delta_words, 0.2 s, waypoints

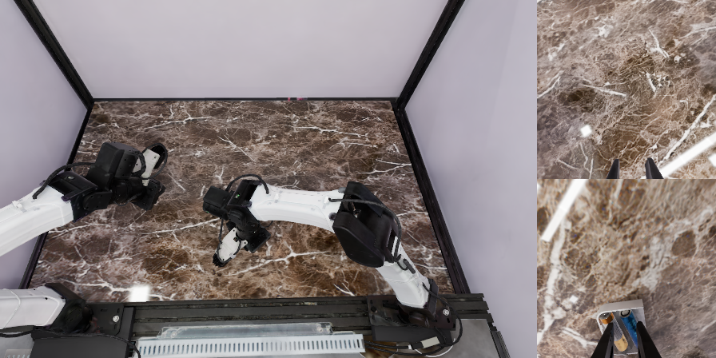R -32 814 298, 1 100 0, -69 1 72, 16. L -268 702 401, 27 81 51, 88 0 -47, 20. Camera 838, 2 85 53, 100 -2 0

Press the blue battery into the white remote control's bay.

R left 5 up 8 away 4 tipaway 2 cw 16 open 1 L right 0 close 1
